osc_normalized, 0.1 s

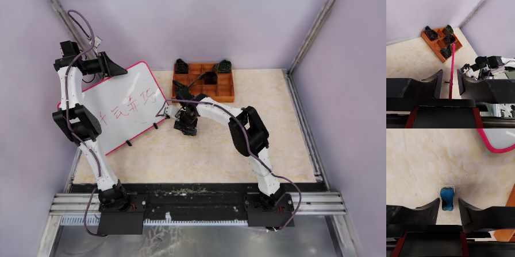R 347 32 29, 6 39 -92, 99 -15 0, 52. L 525 312 258, 47 -85 -23, -61 -50 61, 39. Camera -112 -19 860, 49 3 -87, 0 -100 -3

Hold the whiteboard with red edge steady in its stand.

[0.000, 0.000, 0.000, 0.000, 0.000, 0.000, -0.13, -0.001, 0.002, -0.003, 0.000, -0.004, -0.006, 0.25]
